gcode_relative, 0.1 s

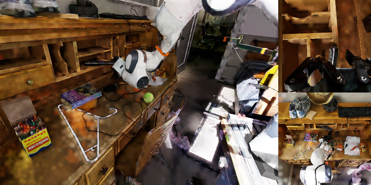R 793 -307 167, 80 -61 -1, 3 6 -100, 49. Camera 369 458 445, 25 -84 -48, -94 -32 7

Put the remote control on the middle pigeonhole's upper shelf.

G91 G1 X3.6 Y-2.6 Z0.2 A0.0 B0.0 C0.0 S48.5
